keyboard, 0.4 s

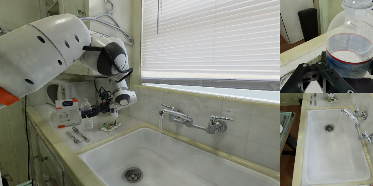R -346 296 830, -93 35 -11, -11 2 99, 63. Camera 567, 0 18 98, 100 -1 0

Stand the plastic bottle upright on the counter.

> x40
